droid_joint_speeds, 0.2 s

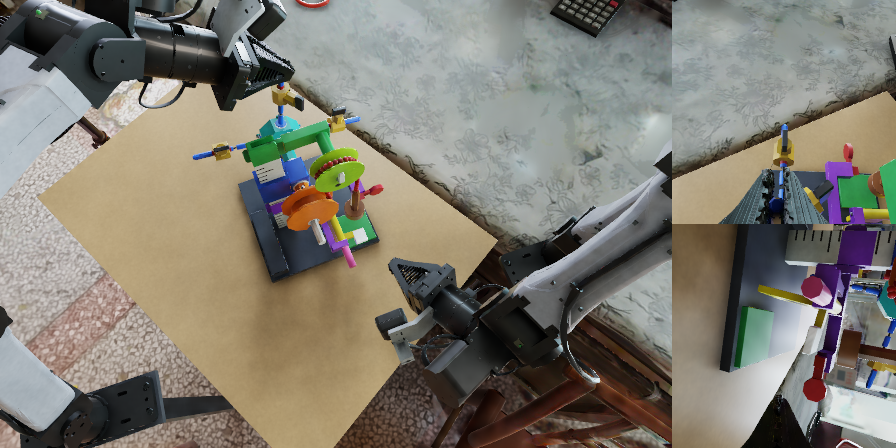R joints 111 93 37 -24 68 -11, 60 -117 86, 85 39 -36, 33 16 93, 0. L joints -46 111 111 -43 33 24, 297 -31 288, 4 -82 -57, -100 -7 3, 8. Camera -83 15 709, 36 -10 -93, -32 -95 -2

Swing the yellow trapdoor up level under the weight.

[0.00, 0.00, 0.00, 0.00, 0.00, 0.00, 1.00, -0.05, 0.17, 0.18, 0.00, -0.03, -0.06, 0.95]
